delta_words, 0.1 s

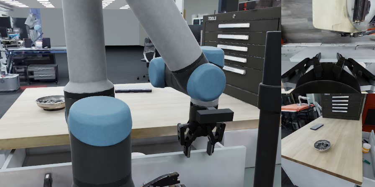R 169 343 758, -3 99 13, -98 0 -22, 60. Camera 321, 0 22 98, 100 0 0

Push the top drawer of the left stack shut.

R down 22 away 3 tipaway 1 open 1
